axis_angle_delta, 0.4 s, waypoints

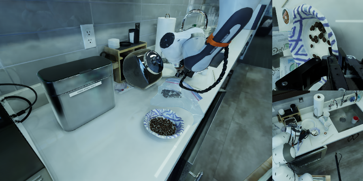R 604 -39 61, 24 -72 -65, -19 62 -76, 11. Camera 81 566 402, 75 -38 -54, -44 -90 1

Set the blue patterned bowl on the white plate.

position: -2.4 4.4 7.0; rotation: 0.67 0.65 -0.35 2.3; gripper: 1.0
